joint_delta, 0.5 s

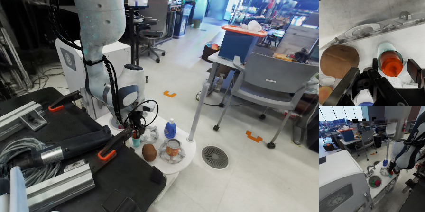R joints 5 70 -1 -105 -1 175 19, 527 42 93, 0 0 -100, 21 98 0, 52. Camera 176 -353 668, 64 48 -61, 65 -75 9

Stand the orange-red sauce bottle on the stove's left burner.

R498517500522498495496499
